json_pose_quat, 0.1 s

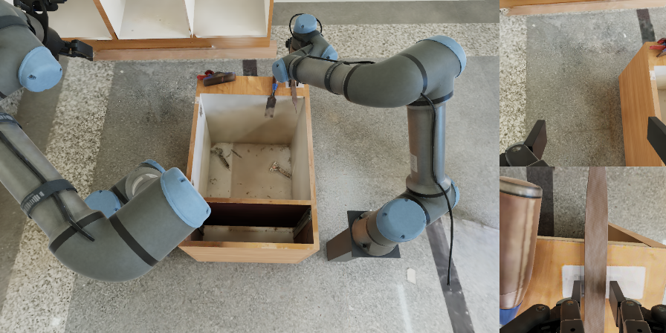R 642 -172 17, 0 -1 -100, 7 -100 1, 28. L 377 495 423, 47 -1 -88, 1 -100 2, 88. Camera -214 10 1065, 40 0 -92, 2 -100 1
{"right": {"position": [0.642, -0.172, 0.017], "rotation": [0.005, 0.999, 0.036, -0.002], "gripper": 0.028}, "left": {"position": [0.377, 0.495, 0.423], "rotation": [0.007, 0.971, 0.006, 0.240], "gripper": 0.088}}

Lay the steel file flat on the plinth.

{"right": {"position": [0.643, -0.171, 0.034], "rotation": [0.005, 0.999, 0.034, -0.006], "gripper": 0.040}}
